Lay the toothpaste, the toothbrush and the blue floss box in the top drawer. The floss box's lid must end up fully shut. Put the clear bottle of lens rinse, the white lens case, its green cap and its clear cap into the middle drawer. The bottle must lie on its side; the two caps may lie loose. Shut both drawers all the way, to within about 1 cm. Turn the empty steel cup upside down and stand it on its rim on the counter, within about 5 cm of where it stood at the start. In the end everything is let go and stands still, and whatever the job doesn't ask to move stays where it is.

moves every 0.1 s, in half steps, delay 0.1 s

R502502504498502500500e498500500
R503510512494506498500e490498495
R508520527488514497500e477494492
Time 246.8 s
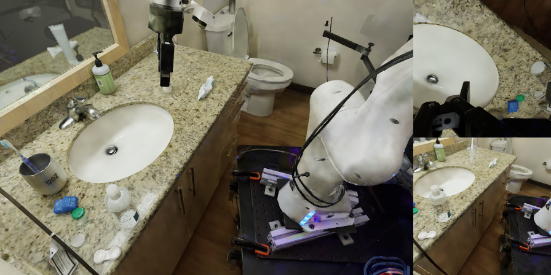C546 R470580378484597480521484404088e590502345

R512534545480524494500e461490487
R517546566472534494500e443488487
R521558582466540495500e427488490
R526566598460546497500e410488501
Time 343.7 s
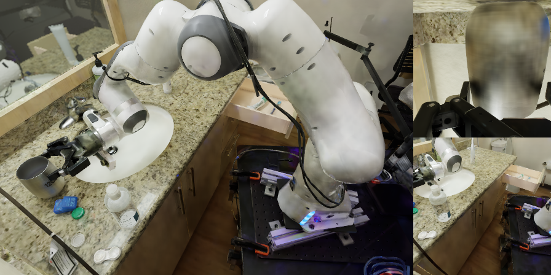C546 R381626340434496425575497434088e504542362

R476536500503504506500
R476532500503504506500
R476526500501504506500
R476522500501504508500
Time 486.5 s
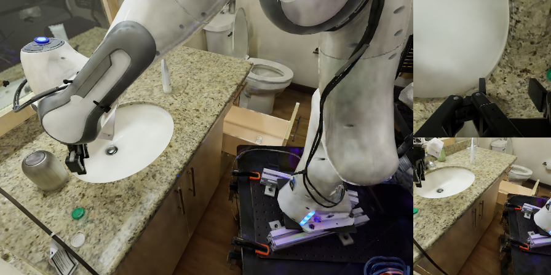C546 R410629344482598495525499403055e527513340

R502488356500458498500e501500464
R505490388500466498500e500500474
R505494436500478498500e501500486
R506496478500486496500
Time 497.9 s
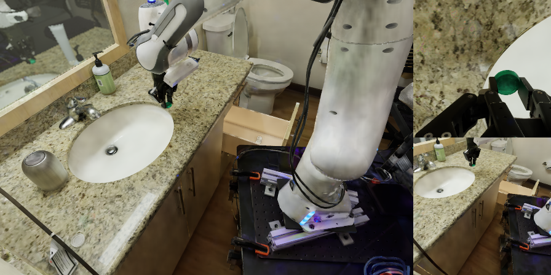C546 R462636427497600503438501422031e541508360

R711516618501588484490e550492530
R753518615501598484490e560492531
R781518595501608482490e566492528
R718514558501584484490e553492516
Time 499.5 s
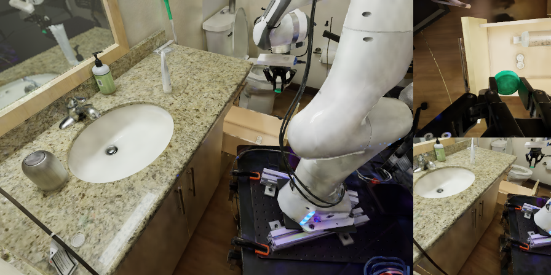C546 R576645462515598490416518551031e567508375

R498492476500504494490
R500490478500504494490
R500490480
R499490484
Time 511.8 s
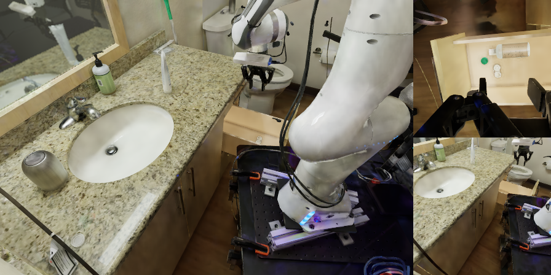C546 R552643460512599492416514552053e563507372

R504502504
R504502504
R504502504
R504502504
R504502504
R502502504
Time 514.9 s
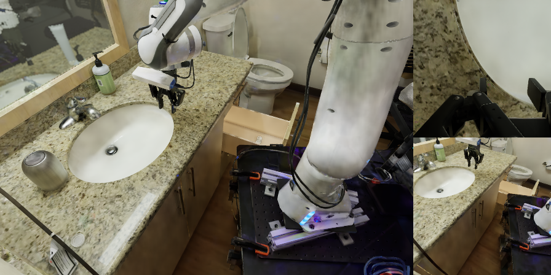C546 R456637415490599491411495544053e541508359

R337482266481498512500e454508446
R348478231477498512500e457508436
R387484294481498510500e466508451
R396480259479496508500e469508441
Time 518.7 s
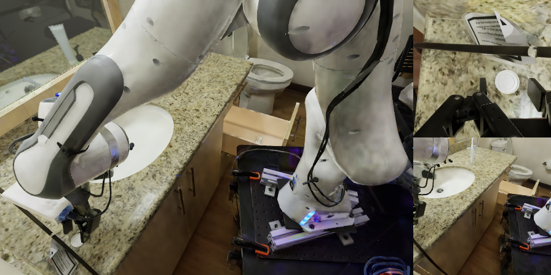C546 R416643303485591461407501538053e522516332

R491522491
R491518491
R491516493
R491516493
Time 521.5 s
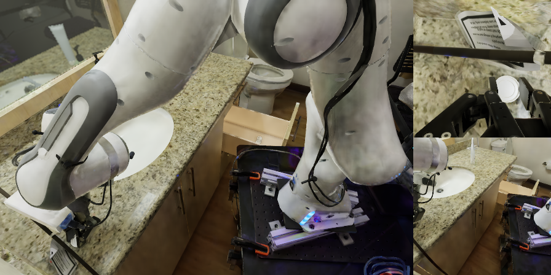C546 R414648302483591461408499538031e518519332

R504500500502500498468
R504500500
R504500502
R504500502
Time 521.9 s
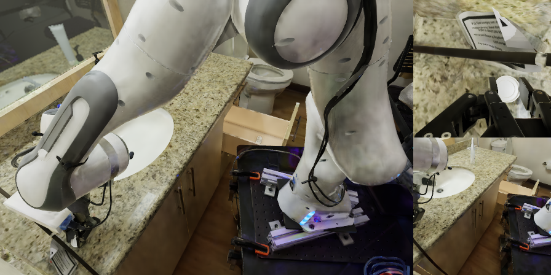C546 R414648301483591462408499538031e518519332

R504500502
R503486506
R505472508
R509452517
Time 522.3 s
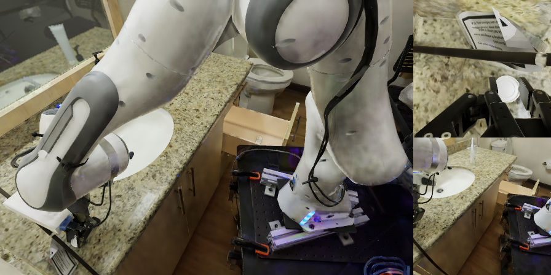C546 R415648302484591462408499538031e519518332

R510434521
R521420538
R532414553
R544416572
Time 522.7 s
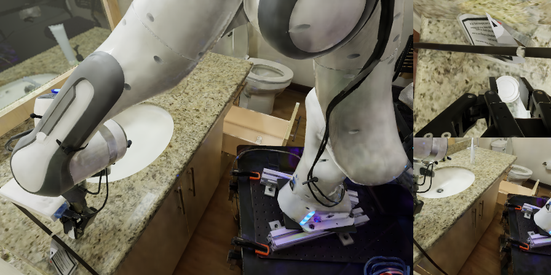C546 R415640305484591462408500538031e523515333

R551420583
R543444562
R531466537
R517486513
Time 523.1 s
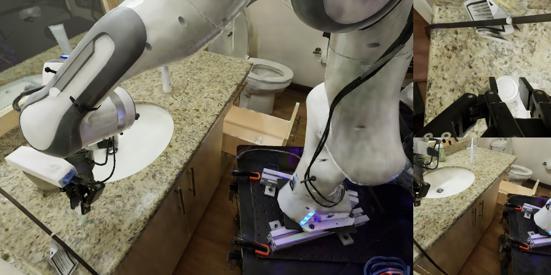C546 R420629316484591462408500540031e531510336

R510498501
hold
hold
R496496500
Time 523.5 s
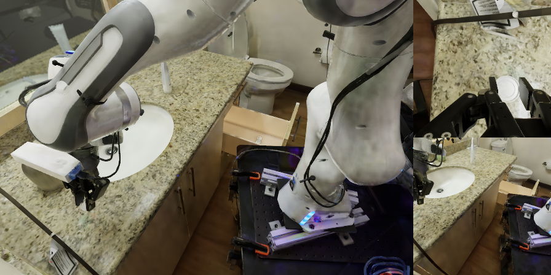C546 R422629317485591462408501539031e534508336

R494496501
R494496501
R494498501
R494498500
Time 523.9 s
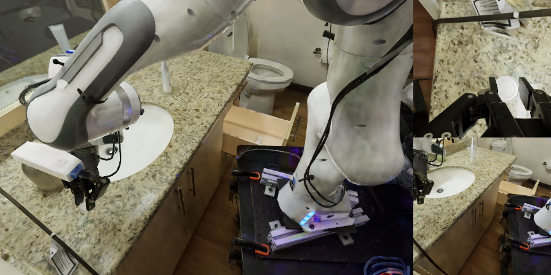C546 R422628317484591462407500538031e534508336

R496500500
R496500498
R496500498
hold
hold
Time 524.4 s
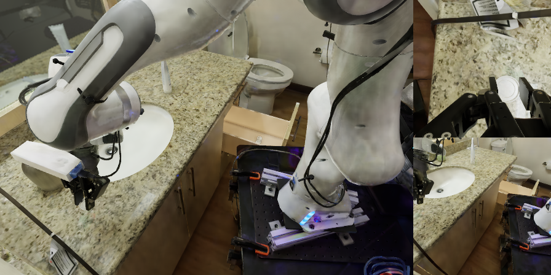C546 R422628317484591462408499538031e534508337

hold
R497502512e498500502
R498506552504502502490e499500512
R499512612510504505490e500500524
R509522685516506505490e503500538
R531530755524506506490e508498553
R534526701520502502490e507498541
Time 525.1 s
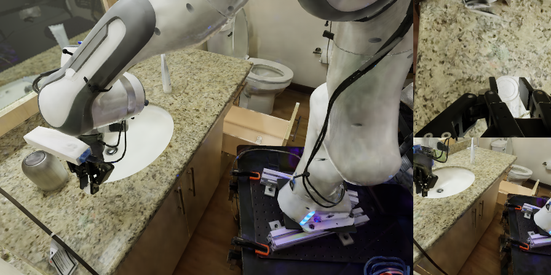C546 R421629333480592466409495541031e534508340

R555528731526502500490e514498547
R585528762530502500490e520496552
R574522703526500498490e519496540
R614524744528500496490e528496548
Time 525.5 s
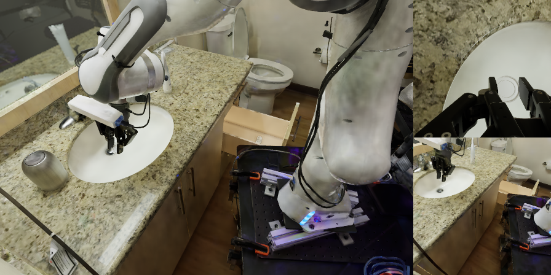C546 R428633370477595478411488543031e536508348

R656524776533500493490e538494555
R631518711525498494490e533494541
R677518735527500490490e542494548
R721518741529498486490e552492548
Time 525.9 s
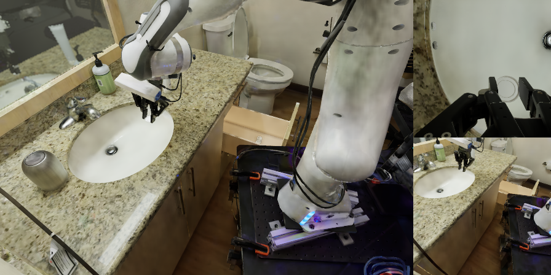C546 R447637409478597492411484543031e540508356

R678512677523498488490e543492534
R724514683521498484490e553492536
R758514676522496482490e561492535
R700510625517494483490e548494522
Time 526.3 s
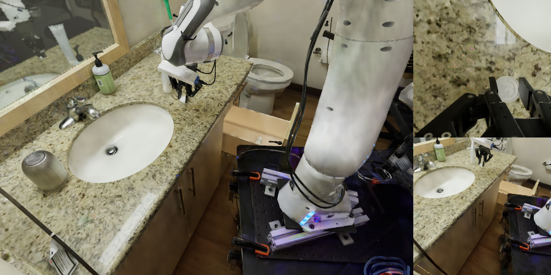C546 R477640441484599504411484543031e546508364

R739510620516496481490e556492523
R758510604514494479490e561492519
R697506570511494483490e547494510
R720506560510494481490e551494508
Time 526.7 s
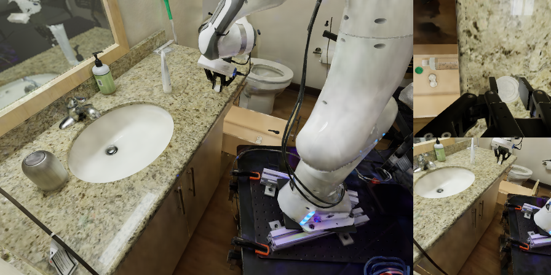C546 R513642461492599512410488542031e554507369

R721504542508494481490e554492504
R730504531508494481490e556492503
R721504516506494480490e554494500
R680502503503494484490e543494495
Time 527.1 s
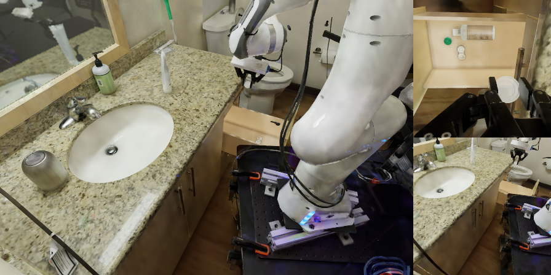C546 R547644470501599516409494541031e562507371

R617500496501494488490e529494494
R557496493501494492490e515496493
R518494496500494494490
R504494496500494496490
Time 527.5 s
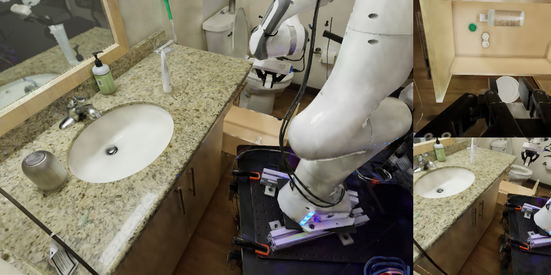C546 R566645470505599516409498541031e566507371

R502496496500494496490
R502496496
R502496496
R502496496
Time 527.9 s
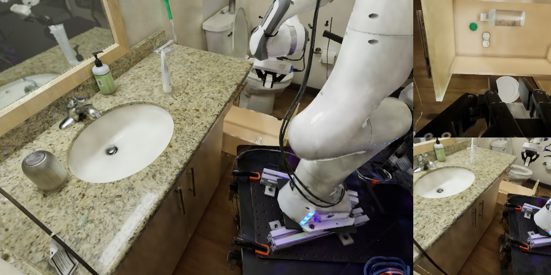C546 R566645470506599516408499539031e566507371

R502496496
R502498496
hold
hold
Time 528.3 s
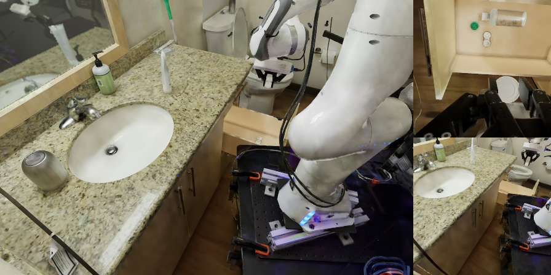C546 R566644470506598516407500538031e567506371

hold
hold
hold
hold
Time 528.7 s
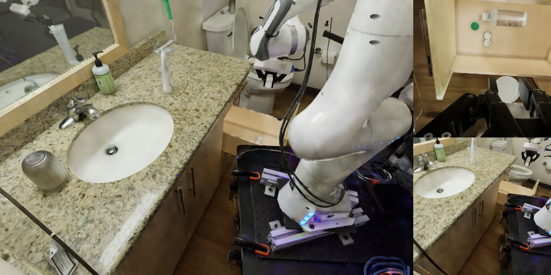C546 R566644469507598516407500538031e567506370

hold
R499518508
R501536514
R502564524
R503590532
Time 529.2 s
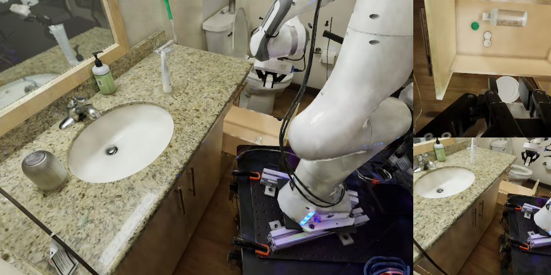C546 R566645470507598517407500538031e566507372

R503584534
R505592543
R504596550
R504600554
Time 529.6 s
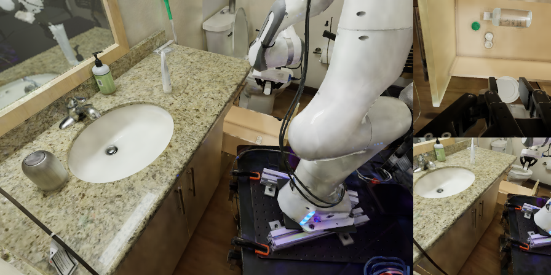C546 R567654471508598517407501537031e564510378

R501608556
R501614556
R500614554
R500616554
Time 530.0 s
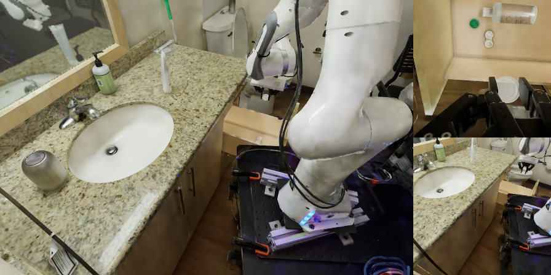C546 R568667476509598517408502538031e562519390

R498618552
R498616550
R496618546
R496620544500500506490
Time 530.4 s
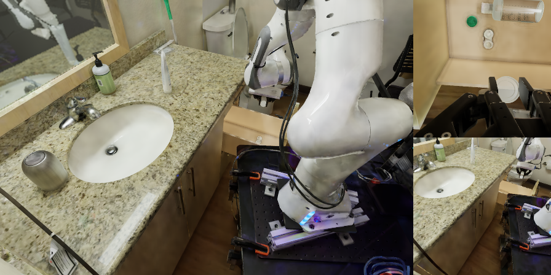C546 R568681480509598516408502538031e561529400

R495620542500500506490
R493622540501502506490
R493624538501502506490
R491622533501502506490
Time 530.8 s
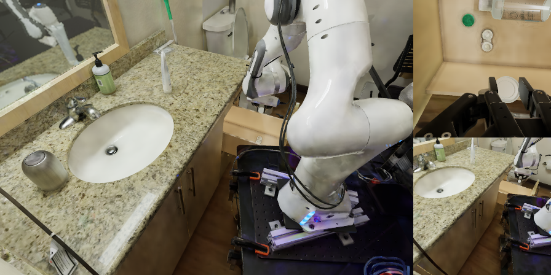C546 R569693483509598516407502538031e560539407

R489624531500502506490
R489626531500502506490
R490624529501502508490
R488626529501504508490
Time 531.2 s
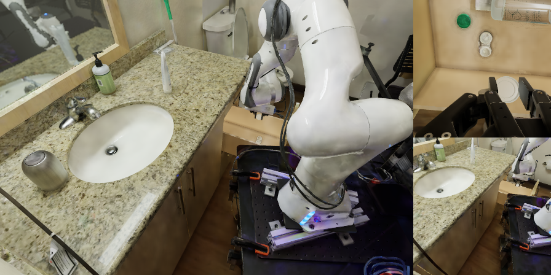C546 R568709486509598516407503537031e559553413

R490628527501504508490
R490624525501504506490
R488626525501506506490
R488628525501506508490
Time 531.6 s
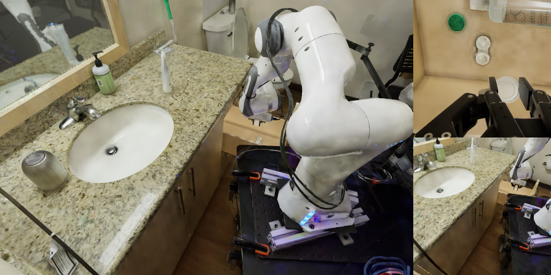C546 R568722487509598516407503536031e559566417

R488612523501506508490
R488608521501506508490
R490602519501508508490
R491594517501508508490
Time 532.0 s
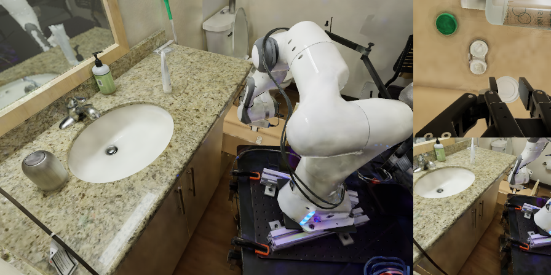C546 R567735490509598517406503535031e559579418

R491586513499510508490
R491576509499510508490
R492568505497510508490
R492558503497510508490
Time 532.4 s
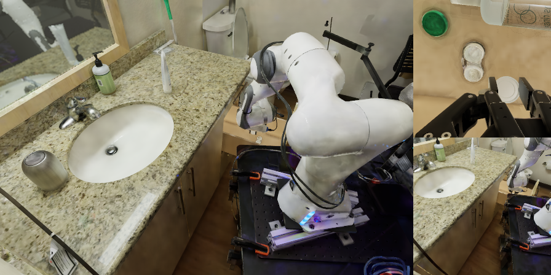C546 R566743491509598518406502534031e560588418

R494552501497510508490
R494544500497510508522
R496536496497510508522
R497532494495510508522
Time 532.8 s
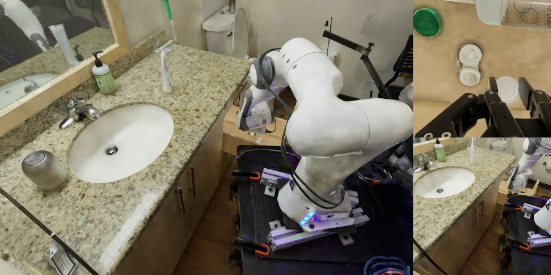C546 R566747493509598519406502534034e560592417

R497528494495510508515
R495528492495510508507
R495528492495510508500
R497524492498508506500
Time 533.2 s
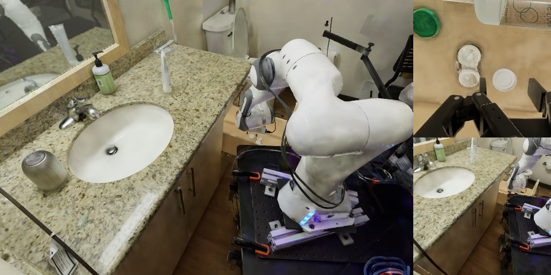C546 R566747493509598518406502535053e560593417

R498518496498506504500
R500510498
hold
R498498502
